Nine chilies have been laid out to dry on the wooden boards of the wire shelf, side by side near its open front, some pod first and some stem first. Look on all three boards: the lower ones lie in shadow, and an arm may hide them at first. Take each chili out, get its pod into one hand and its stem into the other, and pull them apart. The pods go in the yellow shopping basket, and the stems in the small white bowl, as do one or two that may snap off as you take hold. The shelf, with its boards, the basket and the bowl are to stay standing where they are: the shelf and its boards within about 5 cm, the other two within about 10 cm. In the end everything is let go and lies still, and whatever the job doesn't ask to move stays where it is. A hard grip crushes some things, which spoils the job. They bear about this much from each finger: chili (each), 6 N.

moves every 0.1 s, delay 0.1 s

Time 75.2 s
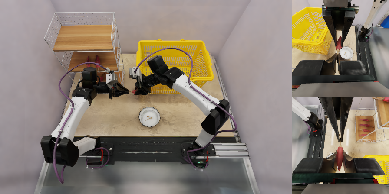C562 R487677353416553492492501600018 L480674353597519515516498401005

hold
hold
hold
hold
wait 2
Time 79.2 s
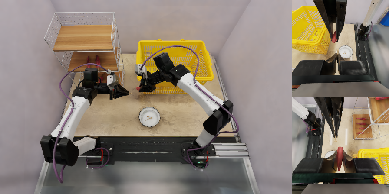C562 R494673358415552497496498600018 L482677350597523512512499401005

R521494535496503499500 L524546498498492515500
R521500533495502499500 L523546499498490514500
R522502532494502499500 L522544500499489514500
R522501530494501499500 L522545502499489514500
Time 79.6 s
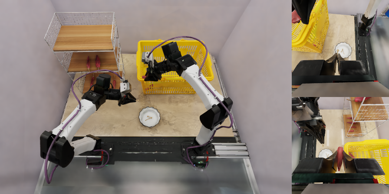C562 R501668372415552505503495600018 L491688346593535511512498401005

R523505531495501499500 L522546502499488514500
R524510530494501499500 L522547503499488514500
R525516527494501499500 L521547501499487513500
R524521527494500498500 L522545501500487512500
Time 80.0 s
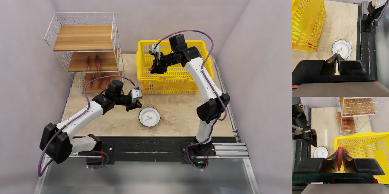C562 R510667384416553510509495599018 L499700343587548512515497401005

R524526525494499498500 L522544500501487511500
R523527524494498497500 L522541500501487511500
R523533520494497497500 L520541501501486509500
R523537517494497496500 L518541501502486508500
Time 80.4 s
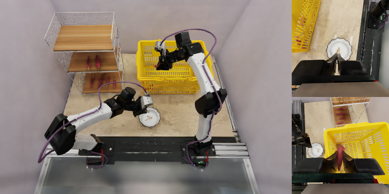C562 R517672392418555512512496599018 L506711340581557514519497402005

R522539513494496496500 L516540501502486507500
R522541511494496495500 L513537502502486505500
R523544511494495494500 L511533503502486502500
R524544510495496494500 L508530504502487500500
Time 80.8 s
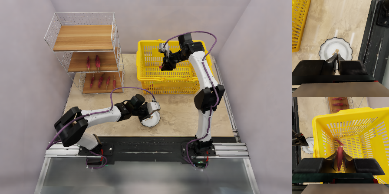C562 R526683399421560510511497599018 L512725337573566518526498403005

R525545508495496493500 L505525503503488498500
R527546506496496492500 L504519503503489496500
R528550502494495491500 L502512503503491496500
R529556500493495490500 L502507504503492496500
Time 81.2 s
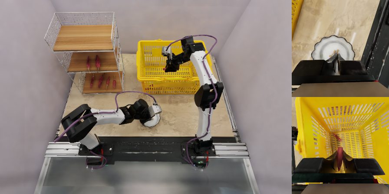C562 R533692403424565509508495600018 L513733337570567523532498405005

R530558498492495490500 L501503504503493496517
R530558496492495490500 L500503502503494497517
R530555495493495490500 L498504500502495498513
R530554495494495490500 L498504500502496499500
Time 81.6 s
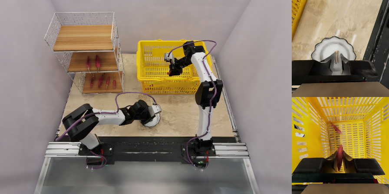C562 R541704404430572505504496600018 L514733338572565525535498406021

R530554495494495490500 L497502500502496500500
R530554497495494491500 L498500500502497500500
R529553498496494491500 L499492502503497500500
R529552497496494491500 L499486504503497499500
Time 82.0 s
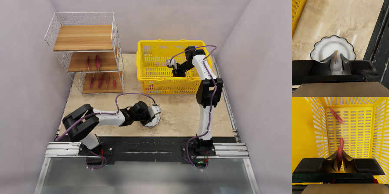C562 R550716404437578502500497600018 L514734337571565527537499407021

R526547496496494492500 L498478505504496499500
R523542495496495493500 L498470505504495498500
R519537494495495494500 L494460507505493497500
R516534492495496495500 L491453509505492496500
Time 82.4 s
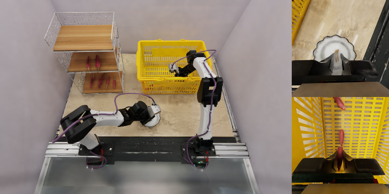C562 R557726404443582500495496600018 L512731338570565530539501408021

R511528493494497497500 L484450513506489494513
R509525491494498498500 L478451515506486493513
R506520492494499499500 L471456518505484493509
R504518491493499499500 L465464522504483493500
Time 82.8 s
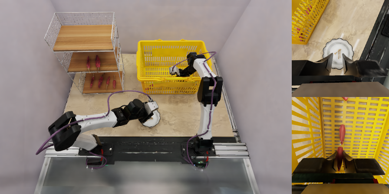C562 R560730405446584500492495600018 L509718339572558539545504411033

R503516491493500500516 L460472525504482494500
R502515491493500500516 L459479524503483496500
R502515491493500500512 L458484523502483497500
R502515490493500500500 L459484523502484496500
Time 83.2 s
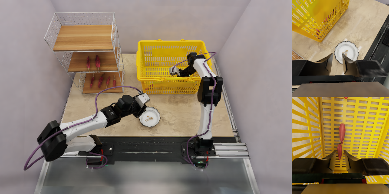C562 R560730405446584500491495599033 L501708346570549552558504418033

R502513490493500500500 L458484523503484496500
R502509491494500500500 L458484522503484496500
R501503493496500500500 L460482520504485496500
R500499496 L460482520504485495500
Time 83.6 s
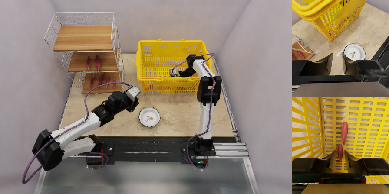C562 R561735403446584496491500600034 L489700355563542565571503430033

R500497499 L460482519504485495500
R500497500 L460482518504484495500
R500497501 L460481517504484495500
R500497502 L461480517505485495500
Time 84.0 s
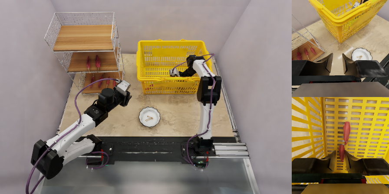C562 R561735402447584494491502600034 L477693361554535577581503442033

R499498502 L460479517505485496500
R500498502 L461477517506485496500
R500498502 L462474517507485495500
R500498502 L463470518508485495500
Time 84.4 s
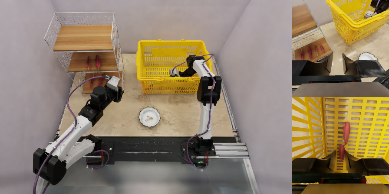C562 R561735402447584494491502600034 L466689367542530586590502455033

R500498502 L462466519510485495500
R500498502 L463460519511486495500
R500498502 L462454520513486494500
R500498502 L462451520515486494500
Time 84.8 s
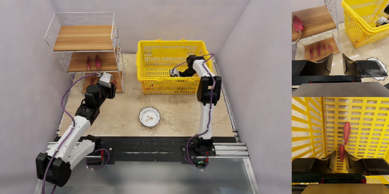C562 R561735402447584494491502600034 L454686372529527592595502470033

R499498502 L464452519515487495500
R500498502 L468456517513488496500
R499498502 L475460514512491497500
R500498502 L479464512511492497500
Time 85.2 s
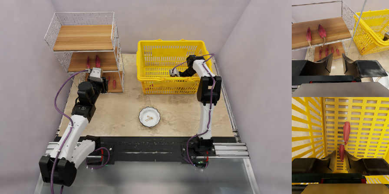C562 R561735402447584494491502600034 L443678377516518597599501483033

R499498502 L481468510510493498500
R500498502 L483469509509494498500
R500498502 L484470508509494498500
R500498501 L485471506509495498500
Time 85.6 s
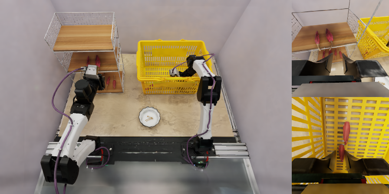C562 R561735402447584494491502600034 L438675379511514598599500489033

R500498501 L488473505508496498500
L488474505508496499500
L489474505507496499500
L489474505508496499500
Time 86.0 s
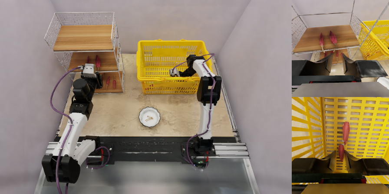C562 R561734402446584494491501600034 L435673381508512599600500492033

L490474505507496499500
L492476504507497499500
L494478503506498499500
L494479502506498499500
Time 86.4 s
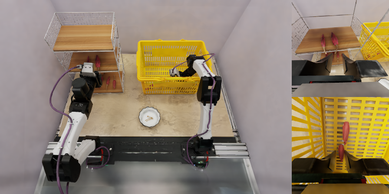C562 R561734402446584494491501600034 L434672381506511599600500494033

L494479502506498499500
L495479501506498499500
L496481501506498499500
L497488501504499500500
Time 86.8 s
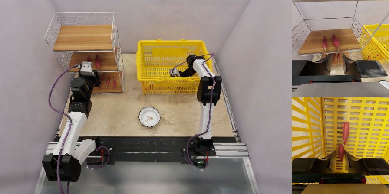C562 R561734403446584494491501600034 L433669382505508600600499495033

L498495500
L498498499
hold
hold
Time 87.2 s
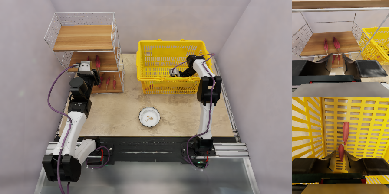C562 R561734403446584494491501600034 L433667382505505600600499495033

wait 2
L501504506495504500488
L502507512490509500488
L504512518486513500491
L509521518483515500500
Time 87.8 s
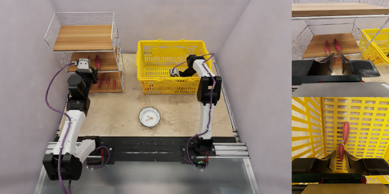C562 R561734403446584494491501600034 L431663384506506600600499494022

L513527511483515500500
L513526506487512500500
L511522504492509501500
L509520504494506501500
